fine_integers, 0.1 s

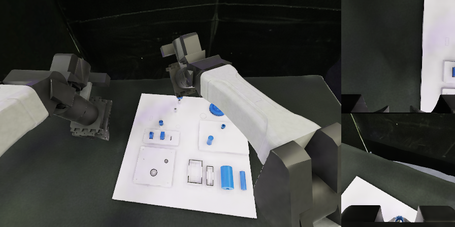R 583 -67 71, 66 21 -72, 30 -95 0, 12. L 425 179 86, 31 -5 -95, -17 -99 0, 35. Camera 182 -21 533, 57 -1 -82, -7 -100 -4
58284,-6684,7053,-27837,-4247,-11189,1179,42481,17945,8592,30637,-2575,4953,3511

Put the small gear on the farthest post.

58007,-6681,5637,-28024,-3990,-10815,0,42481,17944,8598,30631,-2593,4968,3480
